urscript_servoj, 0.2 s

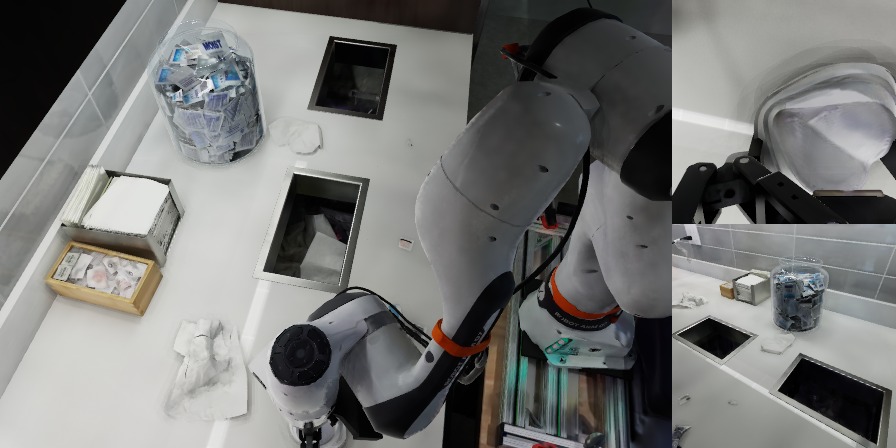R joints 14 14 22 -134 -13 148 31, 406 315 7, 0 -1 -100, -27 96 -1, 83. Camera 320 493 905, 13 -53 -84, -97 -24 0
servoj([0.2509, 0.2492, 0.3924, -2.3460, -0.2241, 2.5861, 0.5351])
rq_move(16)

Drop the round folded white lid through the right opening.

servoj([0.2502, 0.2587, 0.3932, -2.3384, -0.2145, 2.5847, 0.5280])
rq_move(134)
